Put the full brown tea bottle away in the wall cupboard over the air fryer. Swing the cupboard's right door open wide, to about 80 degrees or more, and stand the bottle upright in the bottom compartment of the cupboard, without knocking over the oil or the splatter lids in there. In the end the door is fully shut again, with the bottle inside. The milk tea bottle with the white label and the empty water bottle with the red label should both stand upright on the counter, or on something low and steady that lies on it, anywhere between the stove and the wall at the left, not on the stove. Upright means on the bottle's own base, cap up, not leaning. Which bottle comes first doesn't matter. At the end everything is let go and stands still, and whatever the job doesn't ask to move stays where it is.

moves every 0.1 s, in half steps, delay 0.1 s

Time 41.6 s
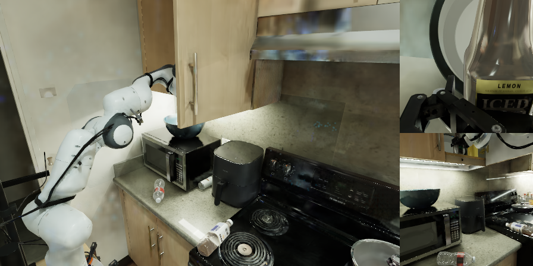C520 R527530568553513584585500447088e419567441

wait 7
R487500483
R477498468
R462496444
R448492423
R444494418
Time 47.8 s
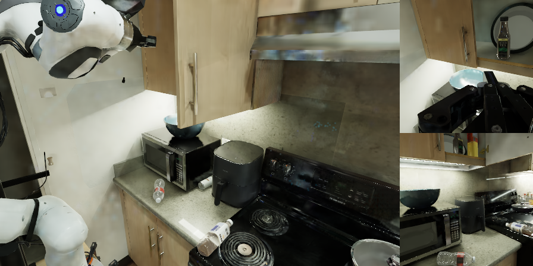C520 R460495439516513598598513483000e362563348

R581502425481506530500
R574500441484506525500
R582494446489504523500
R591492451494504524500
R599490446494504524500e591462532
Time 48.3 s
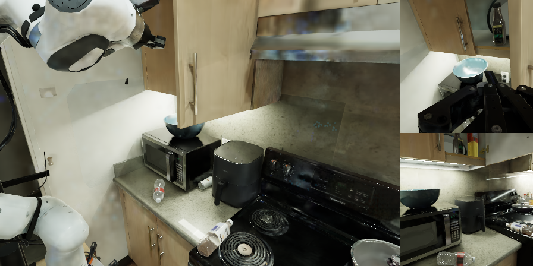C520 R468496427511520597596523484000e370560350

R611486461503500520500e599466531
R618478478511498517500
R609476494514498514500
R602482526515494507500
R593484549516490503500
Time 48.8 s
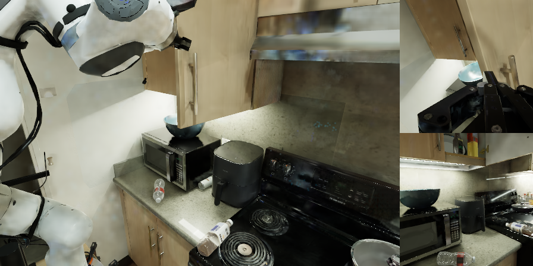C520 R484494420505513599594533491000e384557351

R582488555515490501500
R572492563511490500500
R560494563507492502500
R552494560504496500500
R545494552503498501500
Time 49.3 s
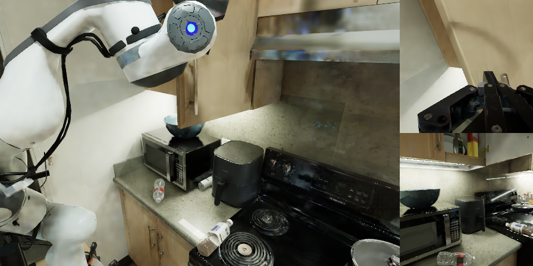C520 R492495430491503600594534507000e396556353

R541494542500502500500
R539494535500502500500
R536494529
R534494528498504501500
R531496527496506501500
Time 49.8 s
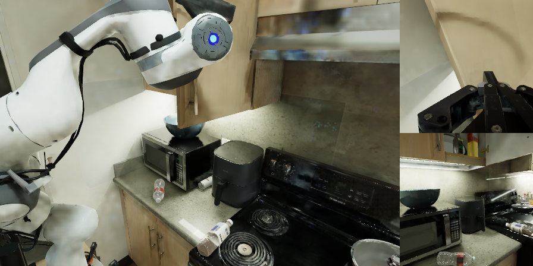C520 R494495436485500599593533514000e402556354

R531498527496504501500
R531498527496504501500
R531498525496506501500
R528498519496506501500
R526496514494508502500
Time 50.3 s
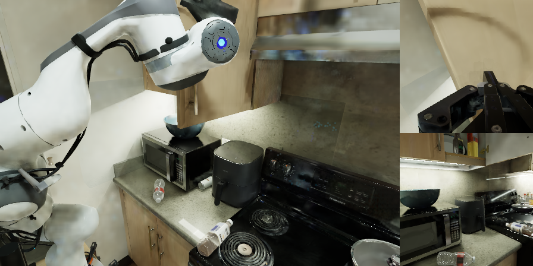C520 R495495440482499598593533517000e405556355

R525496510494510502500
R524496508494510500500
R524496508494510502500
R522498509494508502500
R518498508496508501500
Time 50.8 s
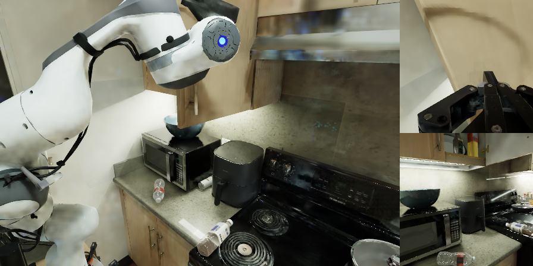C520 R496495440484500599593533516000e405555356

R513498506497504503500
R508498504
R504498499
hold
R499500496
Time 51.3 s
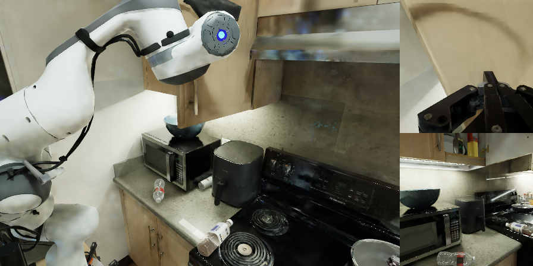C520 R499495441486502599593534512000e406554359

R499500496
hold
R497500497
R497500497
R497500497
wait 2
R498504501
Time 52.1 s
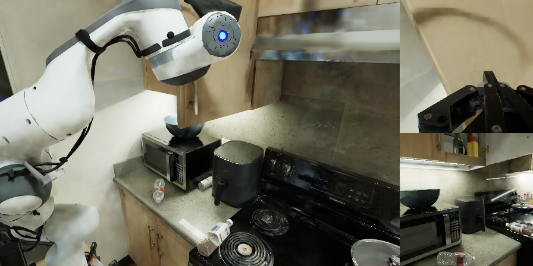C520 R499494441486501599593534513000e406555358

R499504503
R499504503
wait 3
R495502504
R492502507500502500500
R488500513
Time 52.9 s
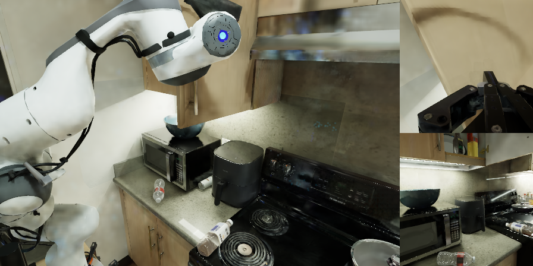C520 R498495441486501599593534513000e406555358

R484502514500506500500
R481504518500508500500
R479508518500508500500
R479510518500508500500
R479510518500508500500
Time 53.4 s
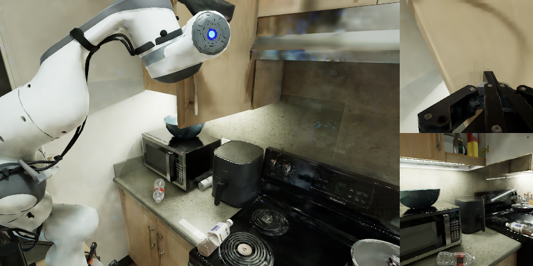C520 R495493445488501599593534511000e402554358

R477510524500508500500
R472512528500508500500
R466512540500508500500
R461512549498508501500
R455514564498510501500
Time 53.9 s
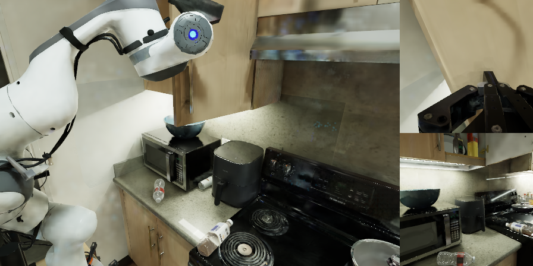C520 R490493450492501600594534508000e396554357

R452514573498510501500
R462518563499508503500
R465520566499508503500
R467520568500510504500
R470518569501510504500
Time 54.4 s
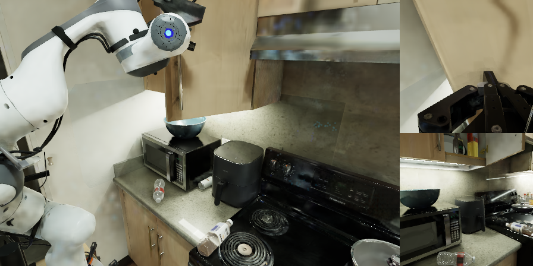C520 R481493464495501600594533504000e389553357

R473516576501510504500
R477516581501510504500
R481518580501510504500
R489518585500510506500
R497518589500510506500
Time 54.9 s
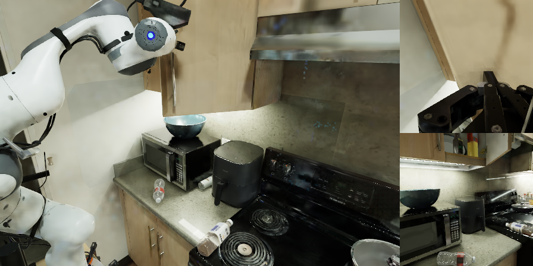C520 R473493479499501600595532500000e386552359

R505518588500512506500
R513518591500512504500
R517518596500512504500
R520516593500512506500
R525514597500512506500
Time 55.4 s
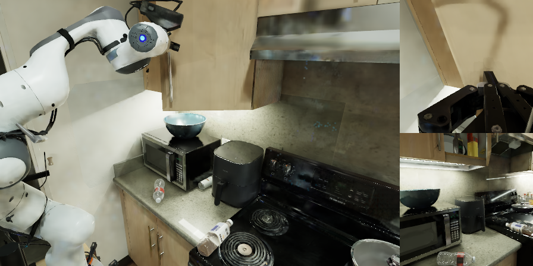C520 R469493495504501600595532496000e386550365

R531510600500512506500
R534506598500510504500
R539502601501510504500
R543502605501510504500
R545500605502510506500
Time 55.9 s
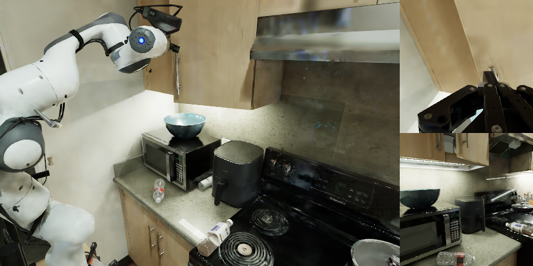C520 R469495512509502600594532491000e388547375

R550502607502512506500
R555500608502512506500
R557502601501510504500
R563502600501510504500
R567502601503510503500
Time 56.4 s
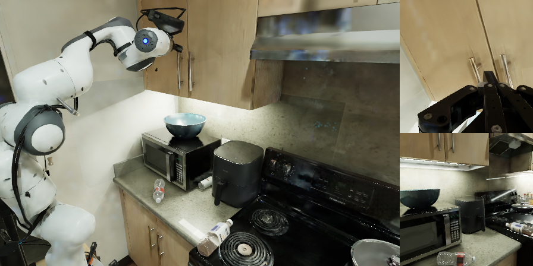C520 R472495529513502599594532487000e392545389

R564500587503510503500
R568502590503510503500
R569502588503510503500
R564502570503508503500
R566504563501508504500
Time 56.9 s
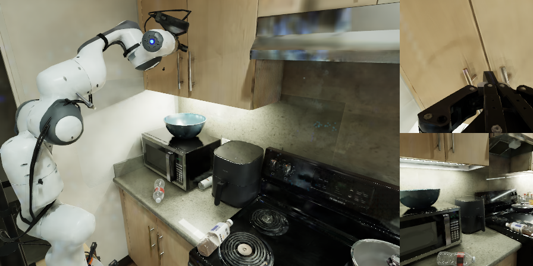C520 R478494543517502599593532483000e397545403

R565504555501508504500
R565504548501508504500
R557508539501508504500
R555510533501506502500
R555512529501506502500
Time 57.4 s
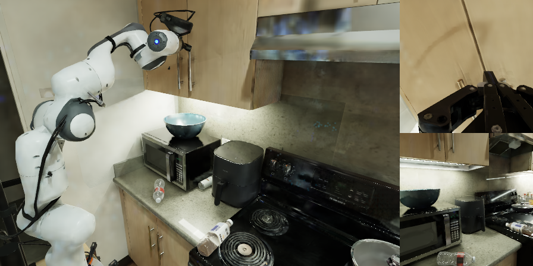C520 R482494551519501598593533481000e400548413

R554512525501506502500
R553512523500506504500
R552514519500506504500
R552514519499506503500
R552516519
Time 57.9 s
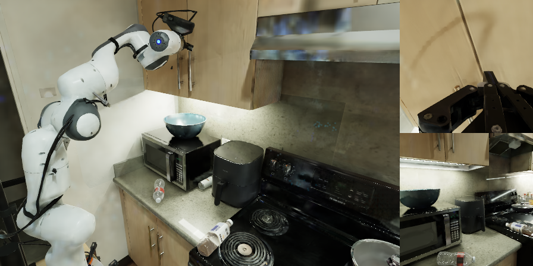C520 R484493555521500598592533480000e402549418

R549518516
R545518513
R543520507
R540518504
R539520502
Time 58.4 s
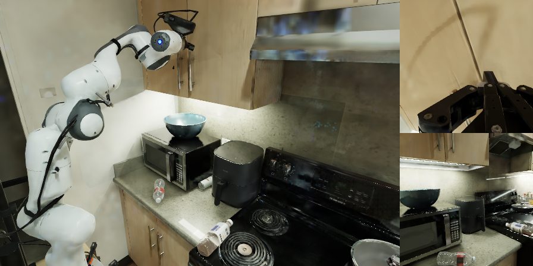C520 R485493557521500598592533480000e403550421

R539520502
R534518505
R521514505
R506506504
hold
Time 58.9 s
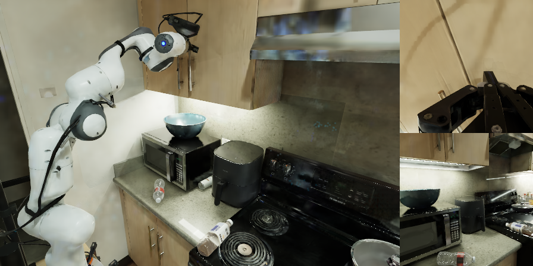C520 R491495557524501597591533477000e405551422

R493496498
R495496498
R497498497
hold
hold
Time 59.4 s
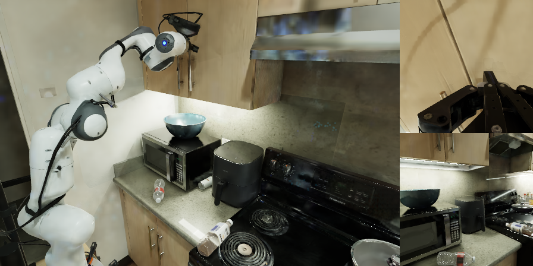C520 R490495557523501597592534478000e405551422

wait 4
R495504481
R490506461
R480522439496498500540
R471538421491498499540
R469538433493498498540
R458560443486496497540
R451582454481494494540
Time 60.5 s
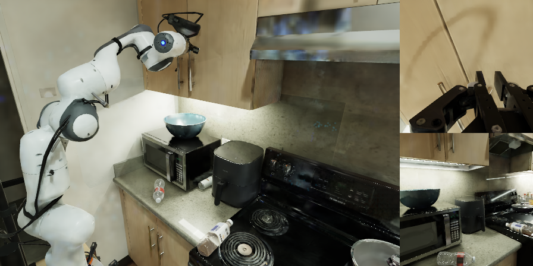C520 R490496548523503597591534477024e402548414

R451592465478494493540
R452602475476494492540
R453608481476494492540
R453612488473494491533
R460586489480496492525
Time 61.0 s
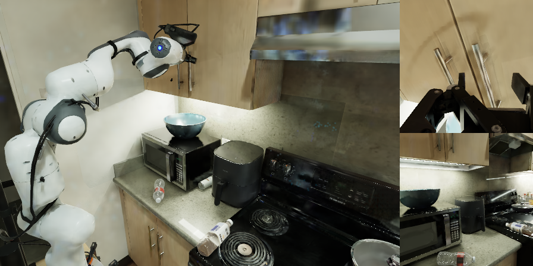C520 R486511544520514597592530476068e398546404

R460586491480496492516
R460588491479494491507
R460598491477494489500
R465578492479496491500
R465580492479496491500
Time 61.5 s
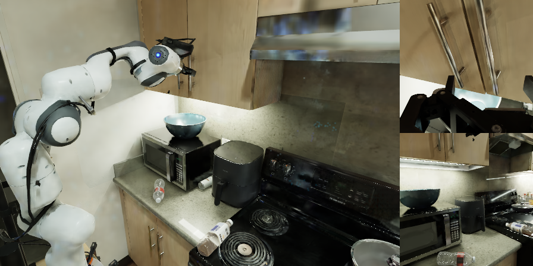C520 R482527544518525595593526475088e396545400

R463582492479494491500
R462594491478494491500
R469574490482496492500
R469578490480496492500
R466580489479494491500
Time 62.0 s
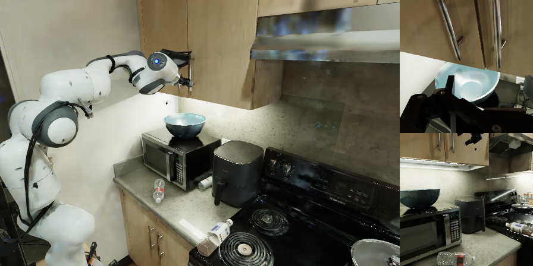C520 R478541544516536592595520475088e394545398

R464592490478494491500
R471572490482496492500
R471574490480496492500
R470578488480496492500
R469590486478496493500
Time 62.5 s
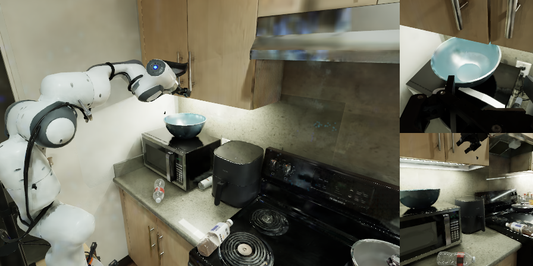C520 R474556544514546588596515476088e394545397

R474570486483496494500
R474572486483496494500
R472576487481496494500
R469588486478494493500
R474568486483496494500
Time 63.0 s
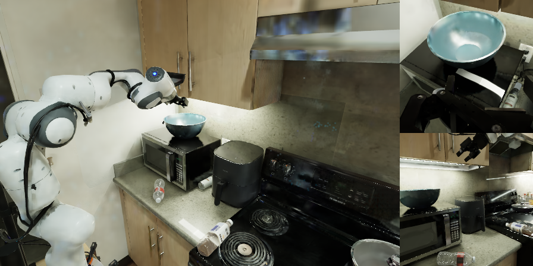C520 R470570543512555582597511478088e393544396

R474570486483496494500
R474574486483496494500
R470586488480496492500
R474568488485496493500
R475570490483496494500
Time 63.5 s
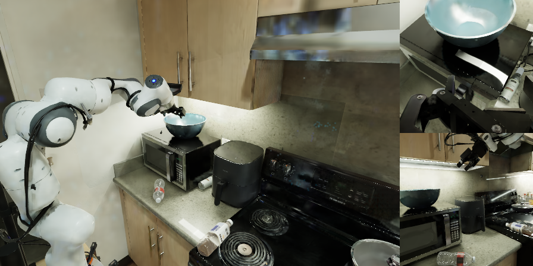C520 R466585542510564576598507481088e393544397

R478574491483496494500
R475586490480496492500
R481568494485496493500
R481572494485496493500
R481574494485496493500
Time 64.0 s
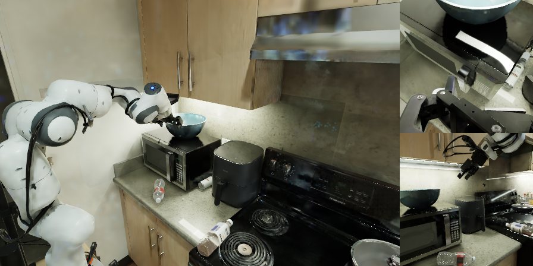C520 R462599540508571570599504484088e393544398

R478586493483494494500
R483568495486496492500
R482570496486494492500
R482572496486494492500
R476582494484492491500
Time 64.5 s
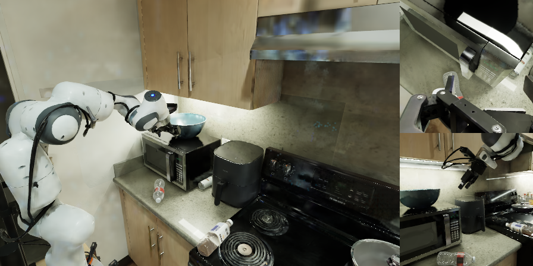C520 R458613539506578563599503487088e393545400

R482566498488492492500
R482568498488492492500
R482572498488492490500
R477582496488490490500
R480564499490490489500
